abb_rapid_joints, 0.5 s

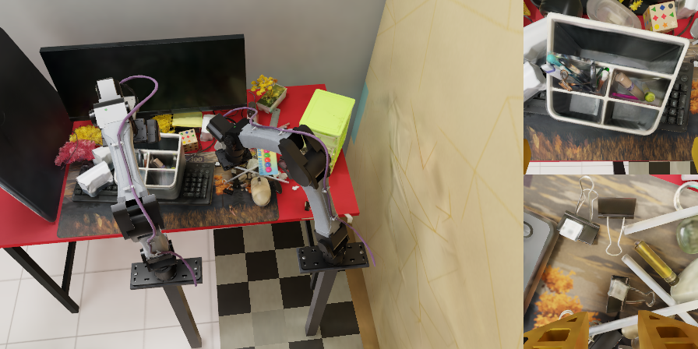R joints 43 113 84 -44 8 22, 337 31 66, 31 10 -95, 33 -94 1, 25. L joints 13 78 98 -84 7 10, 276 293 304, 46 -1 -89, 1 -100 2, 93. Camera -558 24 1265, 57 -6 -82, -10 -99 0
T_ROB_R: MoveAbsJ [42.6,113.3,84.4,-43.8,7.5,21.9], vmax, fine, tool0;
T_ROB_R: g_MoveTo 24.9;
T_ROB_L: MoveAbsJ [13.2,77.6,97.9,-83.6,7.0,10.4], vmax, fine, tool0;
T_ROB_L: g_MoveTo 92.9;

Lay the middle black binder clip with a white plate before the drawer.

T_ROB_R: MoveAbsJ [41.9,117.0,82.4,-38.5,8.5,25.8], vmax, fine, tool0;
T_ROB_R: g_MoveTo 25.0;
T_ROB_L: g_MoveTo 93.0;
